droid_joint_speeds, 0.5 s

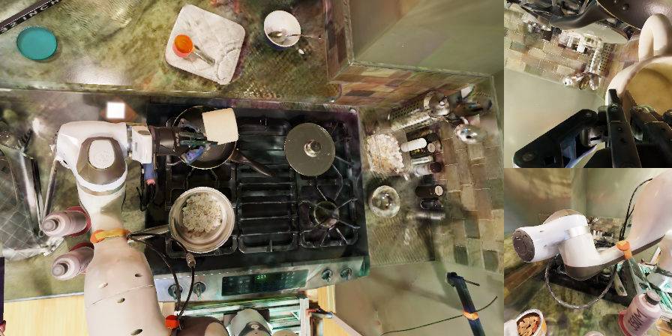R joints 67 50 -46 -77 -35 85 97, 617 156 191, 8 -95 -29, 94 17 -30, 9. Camera 444 216 929, 13 -23 -96, -1 -97 23

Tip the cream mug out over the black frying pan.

[-0.01, 0.02, 0.00, 0.03, 0.01, -0.02, -0.01, 1.00]
